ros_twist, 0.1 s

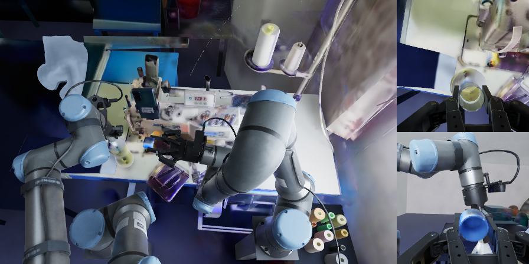R 256 133 341, 11 97 21, 99 -12 4, 41. L 333 313 251, 26 3 -97, 12 -99 0, 35. Camera -125 -21 1065, 51 0 -86, 0 -100 1

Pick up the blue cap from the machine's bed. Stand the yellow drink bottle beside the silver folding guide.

right_twist: {linear: {x: 0.007, y: 0.005, z: 0.034}, angular: {x: 0.21, y: 0.03, z: -0.09}}
right_gripper: {position: 0.001}
left_twist: {linear: {x: -0.045, y: -0.075, z: -0.034}, angular: {x: -0.01, y: 0.03, z: -0.31}}
left_gripper: {position: 0.000}
